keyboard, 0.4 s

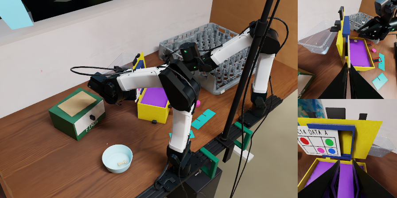R 33 701 990, -92 36 15, 16 0 99, 25. L -74 682 847, 32 49 81, 95 -17 -27, 3. Camera 881, 0 66 75, 100 0 0

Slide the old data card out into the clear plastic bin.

R> a6 f4 w4 x1 L> a2 f1 s1 x3
